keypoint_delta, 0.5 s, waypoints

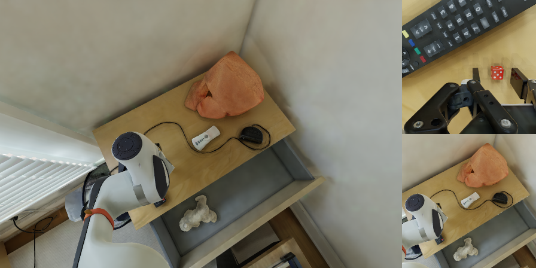R -167 723 73, 0 100 -2, -8 2 100, 44. Camera 750, 0 96 27, 100 0 0

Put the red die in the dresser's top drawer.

R501508502500502501499499510
